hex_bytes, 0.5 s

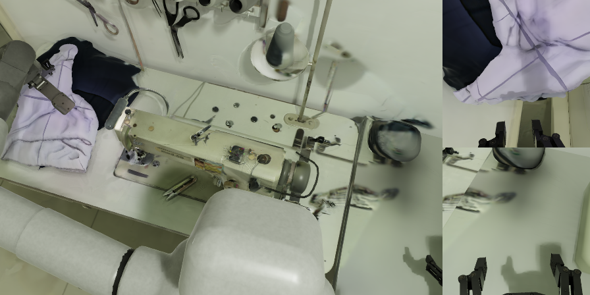R 529 952 153, -5 56 83, 100 -2 7, 72. L -501 931 652, -19 86 47, -71 20 -67, 30. Camera 1131, 0 91 42, 100 0 0

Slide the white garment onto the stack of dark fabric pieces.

80080080080080080000088B77280F7F67FF16DBFB
